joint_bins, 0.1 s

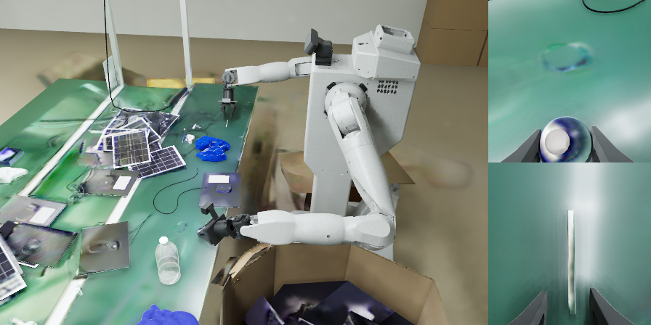R joints -37 -66 43 94 -8 -14 81, 545 -348 20, -4 44 -90, 100 7 -1, 30. L joints -31 48 31 -107 35 30 37, 484 529 30, 77 -34 -54, -41 -91 0, 35. Camera 178 1639 1114, 12 -82 -56, -99 -14 0

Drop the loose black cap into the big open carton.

128 128 128 128 128 128 128 84 121 123 140 121 129 131 130 88
